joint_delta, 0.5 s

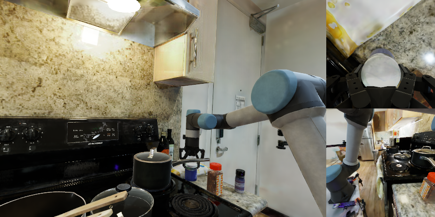R joints -197 -61 77 -105 -90 22, 689 -73 41, -1 1 -100, -64 -77 0, 61. Camera 75 600 332, 80 -60 1, -60 -80 5

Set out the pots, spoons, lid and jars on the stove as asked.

R512444353689498443460
